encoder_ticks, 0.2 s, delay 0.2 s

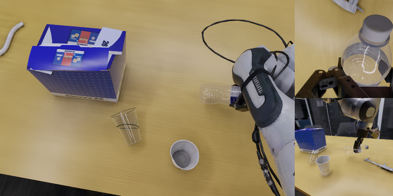R joints -1 19 -3 -111 21 126 -108, 602 9 87, -3 27 -96, -100 -1 2, 63. Camera 219 216 989, 33 7 -94, 21 -98 0
2031,2263,2011,782,2288,3484,815,63

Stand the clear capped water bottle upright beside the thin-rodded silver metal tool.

2154,2213,1968,752,2003,3509,1078,22
